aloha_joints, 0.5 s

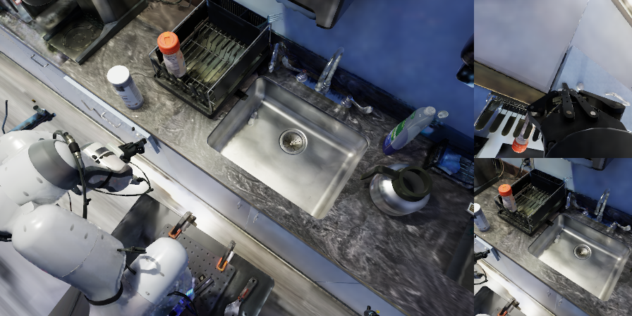R joints 82 37 -18 -129 -104 140 135, 366 414 136, 83 3 -56, -31 86 -40, 0. Camera 146 -168 1240, 30 19 -93, 52 -85 0
[1.425, 0.651, -0.322, -2.257, -1.823, 2.436, 2.360, 0.00]

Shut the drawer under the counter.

[1.378, 0.704, -0.332, -2.190, -1.863, 2.473, 2.342, 0.00]
